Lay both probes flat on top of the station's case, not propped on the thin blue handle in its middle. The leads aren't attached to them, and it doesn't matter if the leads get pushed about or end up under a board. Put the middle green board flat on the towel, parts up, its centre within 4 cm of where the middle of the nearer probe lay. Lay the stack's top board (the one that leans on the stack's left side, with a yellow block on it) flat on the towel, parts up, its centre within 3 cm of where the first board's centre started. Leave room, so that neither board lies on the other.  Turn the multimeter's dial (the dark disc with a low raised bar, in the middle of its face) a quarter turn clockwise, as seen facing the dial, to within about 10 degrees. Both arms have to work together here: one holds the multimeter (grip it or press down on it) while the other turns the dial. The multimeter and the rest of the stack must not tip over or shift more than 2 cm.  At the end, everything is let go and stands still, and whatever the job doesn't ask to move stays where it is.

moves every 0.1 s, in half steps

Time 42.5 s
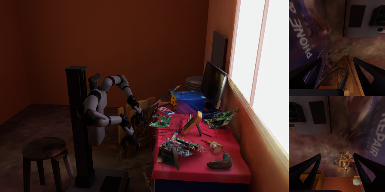C520 R474751651497600500599503485089e416662604 L488749742499600501401499511089e442661803

R496476501 L496466501
R491452505 L492434501
R491438505 L490416503
R490438503 L497414506e465432495
R488440502e476440513 L491418505e460432491
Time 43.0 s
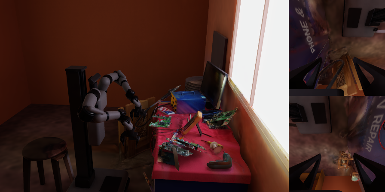C520 R473740652497600500599503485089e412656605 L485733742499600501401499511089e437651803

R486440504e474438518 L497412505
R500458502 L501446504
R506480503 L498482500
R495498505 L492502499
R493500507 L492504499
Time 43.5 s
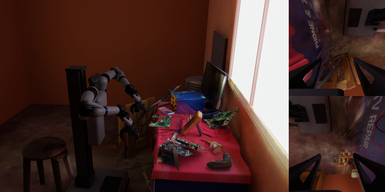C520 R473733651498600499599502485089e410648607 L487724743502600501401502510089e432645802

R494500503 L492504499
R496500503 L492504499
L494504499
L496502501
hold
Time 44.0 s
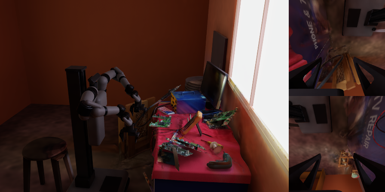C520 R472733651498600499599502485089e409648607 L486724743500600501401500511089e432644802

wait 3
R500488500e500486500 L498486500e500486500
R500474500e500472500 L500472500e500472500
R506462497e504464497 L508460501e504462501
R509454495e504458497 L508454501e504456501
R507456495e507456495 L508454501e506454503
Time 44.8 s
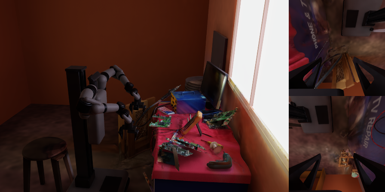C520 R471728652496600500599504486089e408643607 L484719742498600501401498511089e431640802

R505454495e507454495 L506456501e508452503
R505454495e506452497 L508452503e506450503
R507456495e507454495 L508454501e508452503
R503458495e509454495 L506454501e510452503
R505456495e507454495 L508452501e508450503
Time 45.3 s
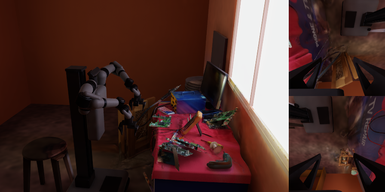C520 R471719652497600500599503486089e408634607 L484710742499600501401499511089e431631802

R507458495e509456495 L508454501e510452503
R505456495e509452495 L506456501e511450505
R507454495e507452495 L506454501e510450503
R511452494e506454497 L512450500e506452501
R511454494e507456495 L512452500e508454503
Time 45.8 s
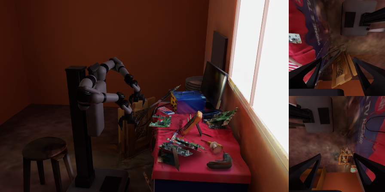C520 R471710652496600501599504486089e408625608 L484701743498600501401498511089e431622802

R507456495e509454495 L506454501e508452503
R509454495e507454495 L510452503e506452503
R509456495e507456495 L512452500e508452503
R504458497e509454495 L506454501e511452505
R507452495e507452495 L508452501e508450503
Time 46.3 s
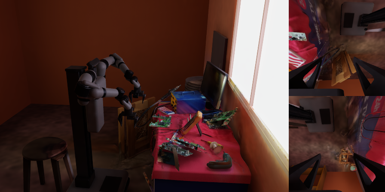C520 R471701652496600500599504486089e408617607 L484693742498600501401498511089e431613802

R509454495e507454495 L510454501e510452503
R505458495e511454492 L508452501e511450505
R509454495e509452495 L506452501e508450503
R510452497e506454497 L510450501e506452501
R508454497e507456495 L510452501e508454503
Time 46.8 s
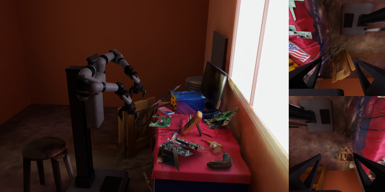C520 R471693652496600501599504485089e408608608 L484684742498600501401498511089e431605802

R506466497e507462495 L506464501e510460503
R508476497e506476497 L510474503e506472501
R507488495e505488495 L512484502e506486501
R507496495e507494495 L506494501e508492503
R507496495e507496495 L508496501e508494503
R507496495e507496495 L508496501e508494503
R507498495 L508496501
R506498497 L506496501
R504498497 L504496501
R502498498 L504496501
R504496499 L504498499
R502496500
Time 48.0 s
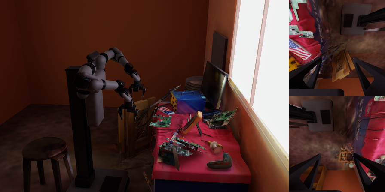C520 R471689652497600501599504486089e409605607 L485680743499600501401498511089e432601802

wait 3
B505500500
B510500500
B514499500
B518499500
B519499500
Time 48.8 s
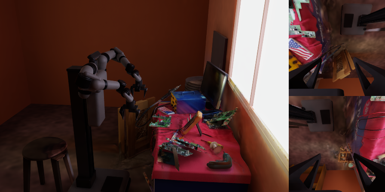C520 R475689652497600500599503486089e412604607 L488680742499600501401499511089e434601802

B519499500
B519499500
B519498500
B519498500
B520498500
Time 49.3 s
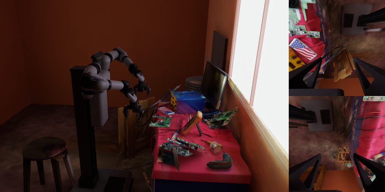C520 R481689651497600500599503486089e418604606 L494680741499600501401499511089e441601801

B520498500
B520498500
B519498500
B519498500
B519498500
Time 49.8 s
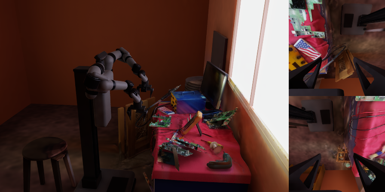C520 R487689650497600500599503486089e424604605 L501680740499600501401499511089e447601800

B519498500
B519498500
B519498500
B519498500
B520498500
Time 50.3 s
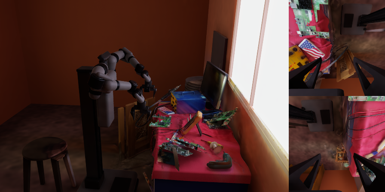C520 R494689649497600500599503486089e431604604 L507680739499600501401499511089e453601798

B520498500
B520498500
B519498500
B519498500
B519498500
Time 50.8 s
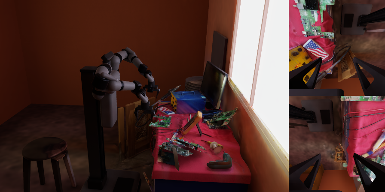C520 R500689647497600500599503486089e437604603 L513680738499600501401499511089e460601797

B519499500
B519499500
B519498500
B520498500
B520498500
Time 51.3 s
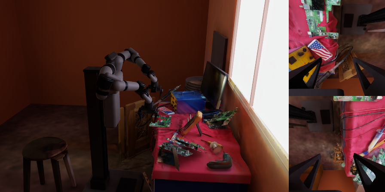C520 R506689646497600500599503486089e443604602 L519680737499600501401499511089e466601796

B520498500
B520498500
B519498500
B519498500
B519498500
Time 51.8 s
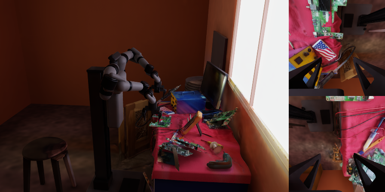C520 R513689645497600500599503486089e450604600 L526680736499600501401499511089e472601795

B519498500
B519498500
B519498500
B519498500
B519498500
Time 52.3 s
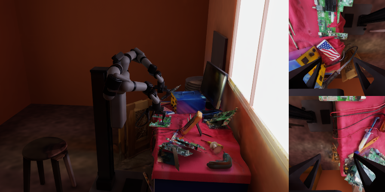C520 R519689644497600500599503486089e456604599 L532680735499600501401499511089e479601794

B520498500
B520498500
B520498500
B519498500
B519498500
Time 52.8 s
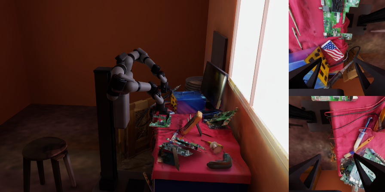C520 R525689643497600500599503486089e462604598 L538680733499600501401499511089e485601793

B519498500
B519498500
B515499500
B510499500
hold
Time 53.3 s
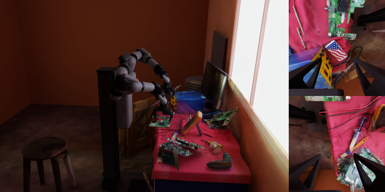C520 R530689642497600500599503486089e467604597 L544680733499600501401499511089e490601792

hold
hold
hold
L535518475500500500480
L572538448500500500480
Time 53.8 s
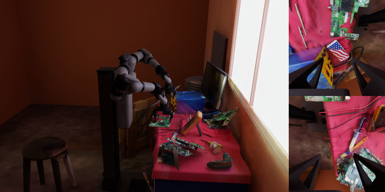C520 R531689642497600500599503486089e468604597 L549682731499600502400499509074e496604790

L585550426498502500469
L578552421496504503480
L581550425496502501475e592550435
L581550425498502500486e581548429
L578546423498502500492
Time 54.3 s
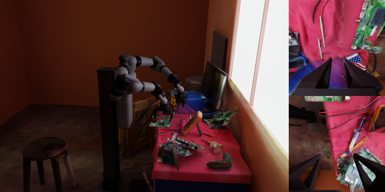C520 R531689642497600500599503486089e468604597 L573695716502600502400501507032e519617776

L572548422
L556538436
L543530446
L518516467
L502504482
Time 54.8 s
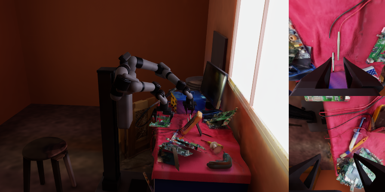C520 R531689642497600500599503486089e468604597 L586703704502600501400502508032e529626763

L493498491
L493498495
L494498497
L494498497
L495498497
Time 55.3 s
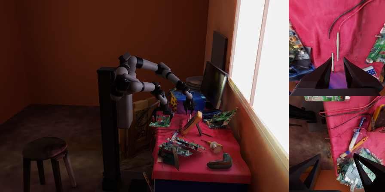C520 R531689642497600500599503486089e468604597 L585703704501600501400501509032e529626763

L497498496
hold
hold
L497536496
L497572490
L495566493
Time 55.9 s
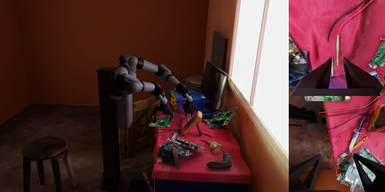C520 R531689642497600500599503486089e468604597 L584711703499600500400499508032e530630762

L494540497
L506516499
L512512500
L508516499
L506520499
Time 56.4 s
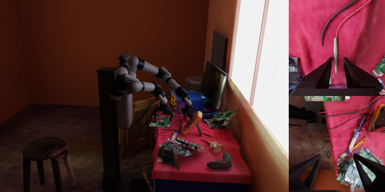C520 R531689642497600500599503486089e468604597 L583717703499600501400498509032e530634761

L506510499
L506502499
L506502499500500498495
L506502499500500498495
L504502501500500498490
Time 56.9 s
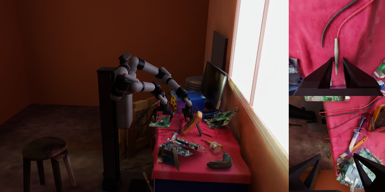C520 R531689642497600500599503486089e468604597 L584717703499600500400499509026e530635761

L502502500502500498490
L500502500502500498490
L500500500500500500491
L498500500500500500492
L498500502500500500494
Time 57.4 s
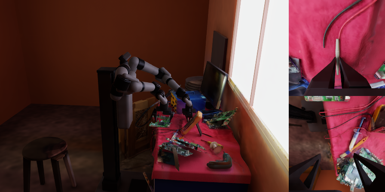C520 R531689642497600500599503486089e468604597 L585717702500600500400500509010e531635761

L498500502500500500495
L498500502500500500495
L498500500500500500495
L500500500500500500505
hold
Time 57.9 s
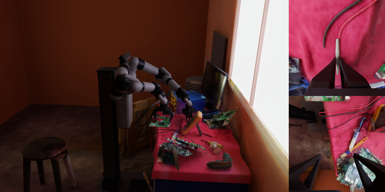C520 R531689642497600500599503486089e468604597 L585717702500600500400500509010e530635761

hold
hold
L500480500
L500460500
L501436504500516500500
L508418511502532498500
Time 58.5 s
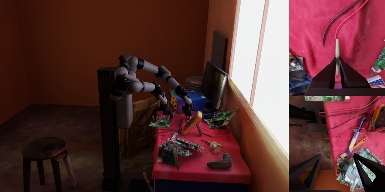C520 R531689642497600500599503486089e468604597 L583711702500600500401500517010e530630763

L511416521502538498500
L509418525502538498500
L508420531502536498500
L507418533501538496500
L507420539503538495500
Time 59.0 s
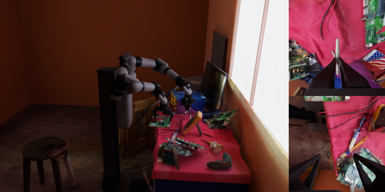C520 R531689642497600500599503486089e468604597 L583695707499600499414499551010e524618771

L510416543503536495500
L509420551501536496500
L508424557502538498500
L505434568504536497500
L504440572502536498500
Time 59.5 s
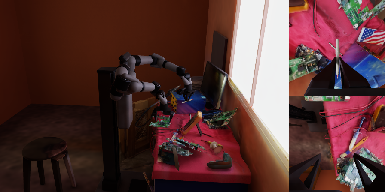C520 R531689642497600500599503486089e468604597 L582679719500600499438501579010e516610779

L503448584502536498500
L504456588504534497500
L503474593504534499500
L501488595502536500500
L500506591504532499500e489494508
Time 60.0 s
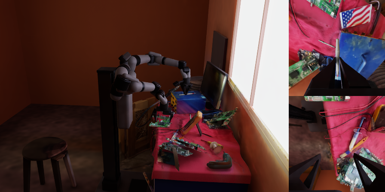C520 R531689642497600500599503486089e468604597 L582674740499600499468501595010e510609784

L501514579502528498500e495498505
L503516552502524498500
L507516535500518498500
L507518521500512498500
L506518511500508498500
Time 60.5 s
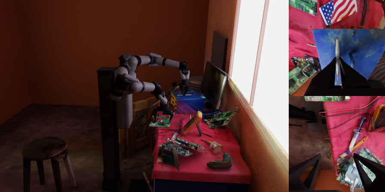C520 R531689642497600500599503486089e468604597 L581681752499600500484500599010e510611785

L506512501
L508508499
L508500499
L504496499
L504496499
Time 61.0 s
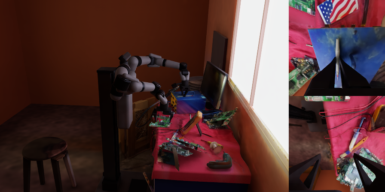C520 R531689642497600500599503486089e468604597 L582683752500600499486500599010e511612786

L504494499
L504494499502500498514
L504496499502500500509
L504496499
L502494498
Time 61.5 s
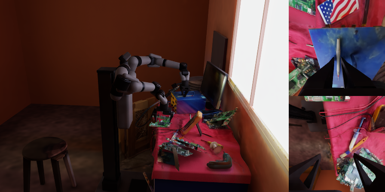C520 R531689642497600500599503486089e468604597 L582683752500600499486501599019e511613786

L502494500
L502496500
L502496500
L502494500
L502496502
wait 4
L500478502
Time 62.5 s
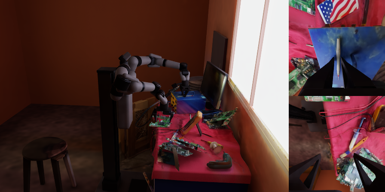C520 R531689642497600500599503486089e468604597 L582683752499600500486500599019e511612785

L500458502
L504450485500486498500
L508458473502472498500
L507472463502466498500
L509476458502466498500
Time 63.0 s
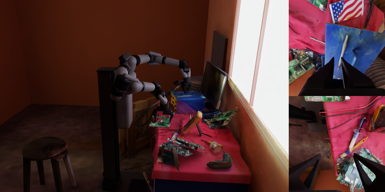C520 R531689642497600500599503486089e468604597 L584675747500600502465498594019e510608784

L508484455500466500506
L510490454500466500506
L509500446500466500506
L509504446500466500500
L509510448500468498500e515488474
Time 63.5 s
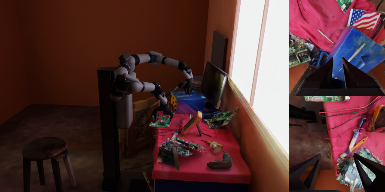C520 R531689642497600500599503486089e468604597 L587675737500600503436497577025e512606781

L509516450500468498500e518490471
L513522450499468496500
L514526452497466496500
L506538457498466498505
L507544461496468499505
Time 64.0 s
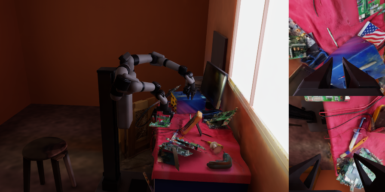C520 R531689642497600500599503486089e468604597 L591682728501600504415498552028e517607775

L504554467496468499500
L502558471496466501500
L501560478496466501500
L501562480496466499500
L501564490496466499500
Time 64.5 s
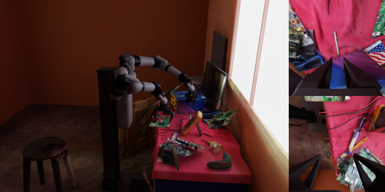C520 R531689642497600500599503486089e468604597 L592696723501600502403500523029e523614771

L499564490496466501500
L499538492498480500500
L501512492
L505494495
L508494497
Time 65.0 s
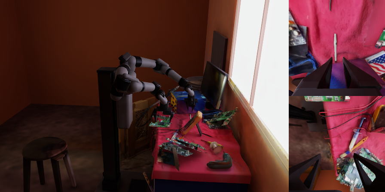C520 R531689642497600500599503486089e468604597 L591704723498600502401498511029e525619769

L506494497
L506494497
L503494496
L502496498
hold
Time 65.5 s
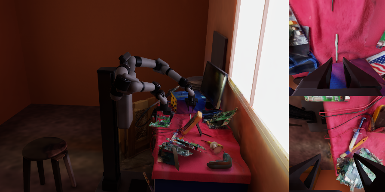C520 R531689642497600500599503486089e468604597 L592703722500600501401500511029e525619769

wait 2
L503534504
L505570505
L497566504
L490540501
L500514498
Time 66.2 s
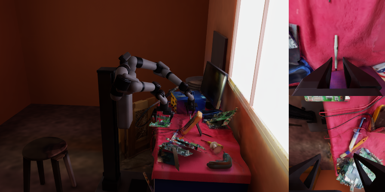C520 R531689642497600500599503486089e468604597 L591713723499600500400499510029e526625768

L506508499
L504512499
L500514500
L498514500
L500514500
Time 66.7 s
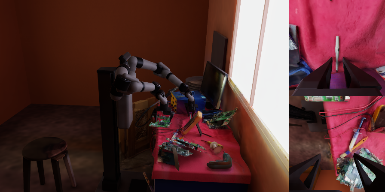C520 R531689642497600500599503486089e468604597 L592715723500600500401500510029e527626768

L502514500
L500516500
L500510500
L500504500
L502502500500500500495
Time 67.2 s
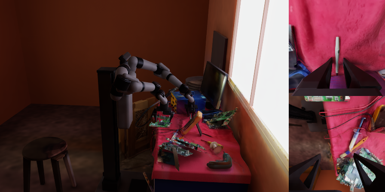C520 R531689642497600500599503486089e468604597 L592717723500600500401500510028e527627767

L502502500500500500495
L500502502500502500490
L498502500500502500490
L498502502502500500490
L500500502502500500492
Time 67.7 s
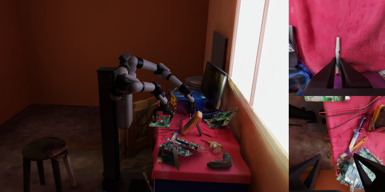C520 R531689642497600500599503486089e468604597 L592717723500600500401500511012e527627767

L500500500500500500493
L498500500500500500495
L498500500500500500495
L500500502500500500495
L500500502500500500505
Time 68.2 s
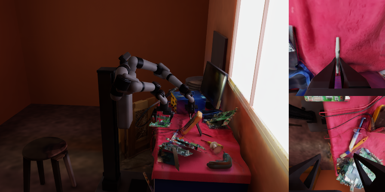C520 R531689642497600500599503486089e468604597 L592717723500600500401500511010e527627767

hold
hold
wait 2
L497498478
L494496458
L492478443498518500500
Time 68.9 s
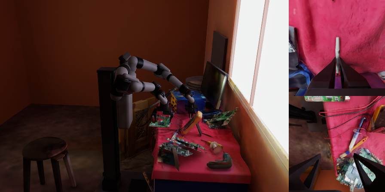C520 R531689642497600500599503486089e468604597 L592717720501600501401500511010e528627766

L489460435498534500500
L490440455500540500500
L496428470500540500500
L495424491502538500500
L494426513504536499500
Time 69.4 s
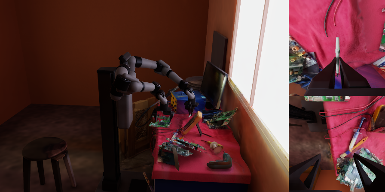C520 R531689642497600500599503486089e468604597 L590704708500600498411501545010e527620766

L494426527504536499500
L494426531502536500500
L497428541502536500500
L500428546502536498500
L499430553502536498500
